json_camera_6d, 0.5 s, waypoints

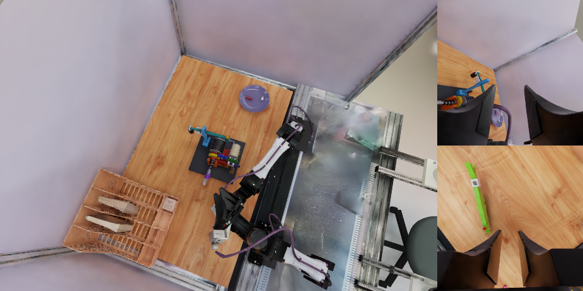R 26 301 1217, -59 61 53, -58 -78 24, 26. L 0 171 889, -76 -65 9, 39 -55 -74, 41. Camera 1349, 0 -30 -95
{"right": {"position": [0.026, 0.301, 1.217], "rotation": [-0.560, 0.166, -0.811, -0.583, -0.775, 0.244], "gripper": 0.026}, "left": {"position": [0.000, 0.171, 0.889], "rotation": [-0.524, 0.526, -0.670, 0.387, -0.554, -0.737], "gripper": 0.041}}

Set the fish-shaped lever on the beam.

{"right": {"position": [0.041, 0.341, 1.235], "rotation": [-0.501, 0.208, -0.840, -0.664, -0.715, 0.218], "gripper": 0.027}, "left": {"position": [0.000, 0.171, 0.888], "rotation": [-0.524, 0.526, -0.670, 0.387, -0.554, -0.737], "gripper": 0.041}}
